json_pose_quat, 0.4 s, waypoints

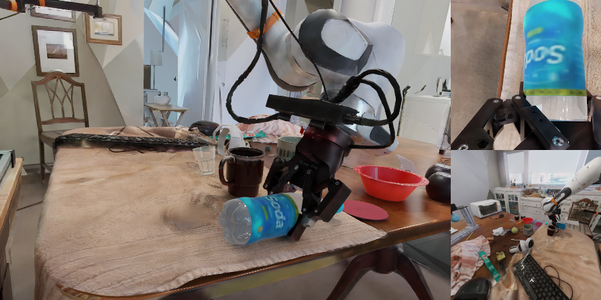R 493 -316 19, -53 -6 -84, -10 99 0, 60. Camera 211 -660 232, 45 86 -23, 89 -45 7
{"arm": {"position": [0.493, -0.316, 0.019], "rotation": [0.280, 0.048, -0.959, 0.016], "gripper": 0.060}}

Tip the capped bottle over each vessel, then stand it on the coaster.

{"arm": {"position": [0.498, -0.307, 0.089], "rotation": [0.279, 0.048, -0.959, 0.015], "gripper": 0.020}}
